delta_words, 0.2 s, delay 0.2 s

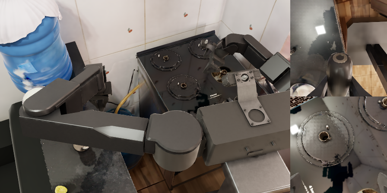R 279 1007 976, -55 83 7, 13 -1 99, 99. L -181 940 688, 1 99 -14, 99 1 15, 25. Camera 1148, 0 79 61, 100 1 0

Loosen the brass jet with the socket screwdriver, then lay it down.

R right 0 tipaway 0 L right 21 up 48 near 74 tipaway 13 cw 6 tipright 5 close 25
